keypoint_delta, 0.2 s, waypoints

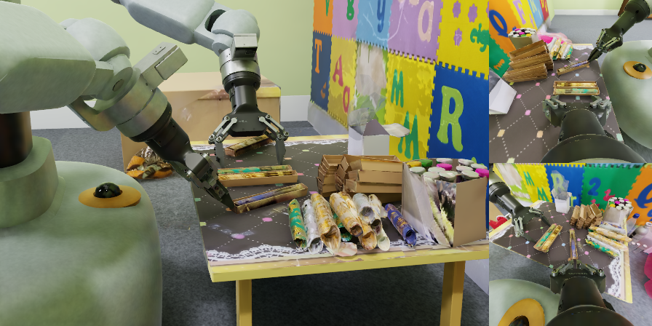R -26 312 784, 55 77 33, 52 0 -85, 9. L 14 326 954, 11 77 -63, -99 0 -17, 101. Camera 332, 0 30 95, 100 0 0

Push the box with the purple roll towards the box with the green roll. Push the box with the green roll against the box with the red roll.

R531461481435506542486506526 L501488488497502499505500500
